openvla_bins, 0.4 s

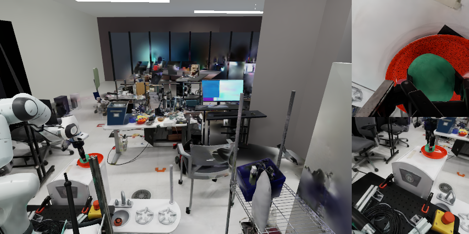R -666 306 1358, 14 91 39, -53 -27 81, 55. Camera 799, 0 -94 -34

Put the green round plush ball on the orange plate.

128 136 132 129 128 127 42
